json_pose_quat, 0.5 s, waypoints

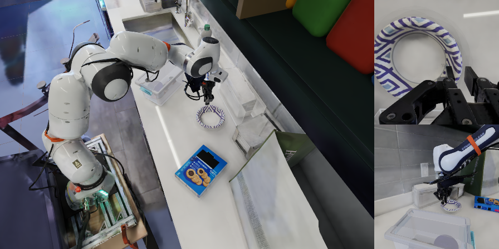R 641 75 79, -4 -10 -99, 28 95 -11, 22. Camera 183 -508 949, 28 48 -83, 86 -50 0
{"arm": {"position": [0.641, 0.075, 0.079], "rotation": [0.011, -0.143, -0.988, 0.053], "gripper": 0.022}}

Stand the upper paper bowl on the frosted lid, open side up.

{"arm": {"position": [0.647, 0.076, 0.049], "rotation": [0.011, -0.143, -0.988, 0.050]}}
